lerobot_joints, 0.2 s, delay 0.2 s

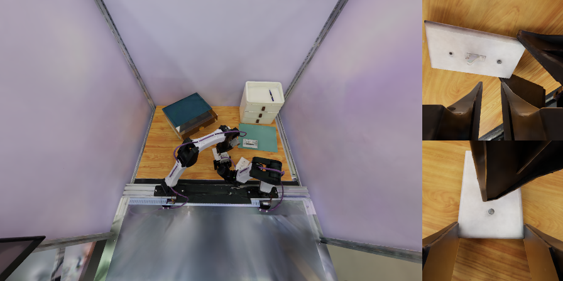R joints 73 100 23 45 52 25, 218 -32 26, 91 27 -32, 29 -96 2, 69. L joints -54 130 116 -74 1 8, 250 -28 74, 0 -4 -100, -88 -47 2, 18. Camera -158 25 954, 50 1 -86, 2 -100 0
{"right_j1.pos": 72.6, "right_j2.pos": 100.4, "right_j3.pos": 23.5, "right_j4.pos": 44.9, "right_j5.pos": 52.0, "right_j6.pos": 25.5, "right_grip.pos": 81, "left_j1.pos": -53.5, "left_j2.pos": 130.1, "left_j3.pos": 116.3, "left_j4.pos": -73.8, "left_j5.pos": 1.0, "left_j6.pos": 8.2, "left_grip.pos": 21}

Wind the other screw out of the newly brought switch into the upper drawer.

{"right_j1.pos": 72.6, "right_j2.pos": 100.4, "right_j3.pos": 23.5, "right_j4.pos": 45.0, "right_j5.pos": 52.1, "right_j6.pos": 25.5, "right_grip.pos": 66, "left_j1.pos": -54.7, "left_j2.pos": 132.7, "left_j3.pos": 116.6, "left_j4.pos": -74.8, "left_j5.pos": -0.2, "left_j6.pos": 6.7, "left_grip.pos": 21}
